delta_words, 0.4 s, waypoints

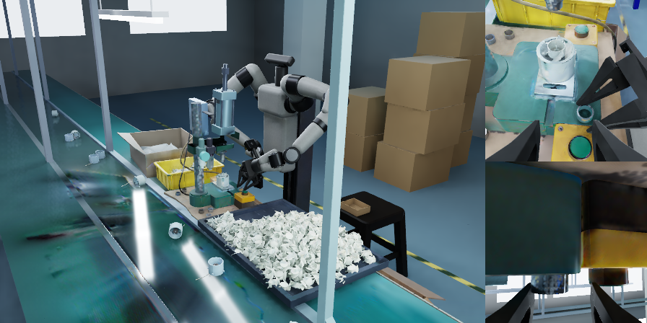R -2 750 1734, -51 54 -67, 79 0 -61, 37. L 11 643 1660, -52 47 72, 81 0 58, 34. Camera 823, 0 34 94, 100 0 0

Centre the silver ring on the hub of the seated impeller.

R left 3 down 1 away 2 tipaway 0 close 1 L right 0 open 1
